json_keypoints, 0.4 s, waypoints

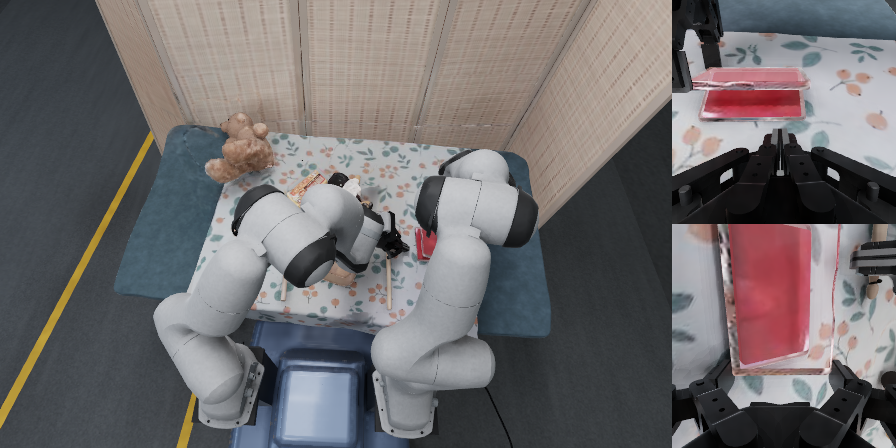R 503 -356 33, 0 48 -88, 0 88 48, 83. L 406 -260 38, 0 -76 -65, -100 -1 0, 1. Camera -153 -41 1196, 48 1 -88, 4 -100 1
{"right": {"points": [502.8, -413.4, 138.8, 502.6, -401.3, 8.9, 502.8, -311.1, 57.7]}, "left": {"points": [405.7, -168.4, 115.2, 395.7, -260.2, 37.8, 416.8, -260.0, 37.8]}}

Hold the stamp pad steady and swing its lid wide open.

{"right": {"points": [501.8, -413.2, 138.2, 501.4, -383.4, 17.8, 501.6, -328.3, 47.7]}, "left": {"points": [404.1, -185.0, 112.9, 395.3, -276.8, 35.4, 415.3, -276.5, 35.4]}}
